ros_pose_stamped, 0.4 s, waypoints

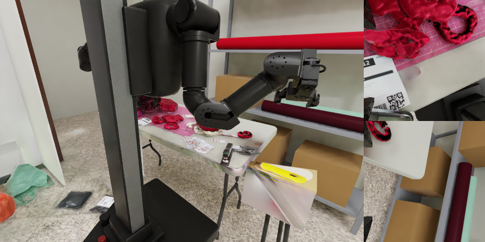R 374 -456 247, 76 28 -59, 35 -94 0, 92. L 181 347 85, -9 -33 -94, -96 28 -1, 92. Camera -487 -668 468, 65 67 -36, 72 -70 0
right_pose: {position: {x: 0.3744, y: -0.4556, z: 0.2471}, orientation: {x: -0.876, y: -0.160, z: -0.448, w: 0.080}}
right_gripper: {position: 0.0924}
left_pose: {position: {x: 0.1806, y: 0.3469, z: 0.0850}, orientation: {x: 0.590, y: -0.788, z: 0.107, w: 0.136}}
left_gripper: {position: 0.0921}

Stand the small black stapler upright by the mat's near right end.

left_pose: {position: {x: 0.0791, y: 0.3924, z: 0.0739}, orientation: {x: 0.542, y: -0.812, z: 0.121, w: 0.181}}
left_gripper: {position: 0.0924}
